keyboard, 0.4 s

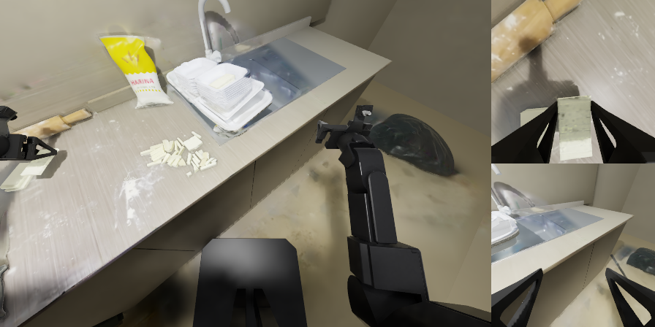R 294 379 368, 1 26 96, 100 0 -1, 99. L -637 409 276, 0 91 41, 100 0 1, 51. Base. Camera 461, 0 87 50, 100 0 0

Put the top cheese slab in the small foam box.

L> a6 r9 s1 i1 x5
